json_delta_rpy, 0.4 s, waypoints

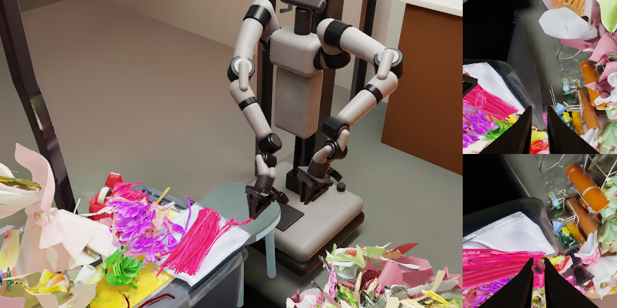R 494 207 97, 69 18 -70, 18 90 41, 9. L 433 360 208, 38 -8 -92, 21 98 0, 14. Camera 1562 1064 1277, -62 -55 -56, -67 75 0

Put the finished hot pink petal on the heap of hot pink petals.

{"right": {"position": {"x": 29.9, "y": -153.0, "z": 36.0}, "rotation": {"roll": -18.9, "pitch": 3.3, "yaw": 4.6}, "grip": 0.00}, "left": {"position": {"x": 42.2, "y": -97.6, "z": -14.1}, "rotation": {"roll": 0.0, "pitch": -1.4, "yaw": 13.8}, "grip": 0.16}}
